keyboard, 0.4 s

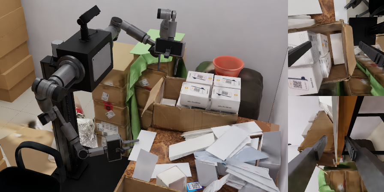R -41 1328 1465, 96 -1 28, 0 100 2, 34. L 128 975 1678, -10 96 -25, -93 0 38, 92. Camera 1331, 0 56 83, 100 0 0

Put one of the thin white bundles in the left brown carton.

R> a3 s13 q3 z7
